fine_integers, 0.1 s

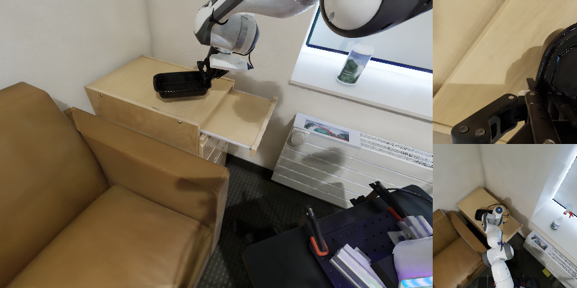R 807 181 74, 28 21 -94, 4 97 23, 11. Camera 59 438 504, 65 -28 -71, -34 -94 6
80732,18088,7409,1058,28434,3206,1053

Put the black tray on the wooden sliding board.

80067,17938,8090,1052,28560,2972,30
